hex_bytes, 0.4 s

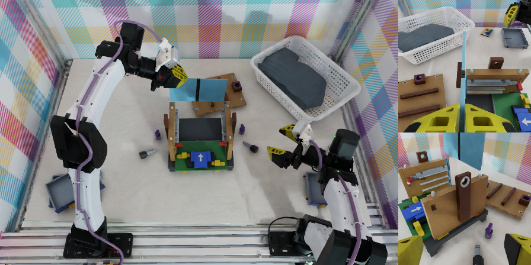R 219 776 421, -79 21 58, 59 -1 81, 68. L -54 686 581, 90 43 2, 1 1 -100, 4. Camera 967, -1 87 50, 100 1 0

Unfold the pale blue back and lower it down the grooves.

8008008008008008004237C37F381E800800800FFF
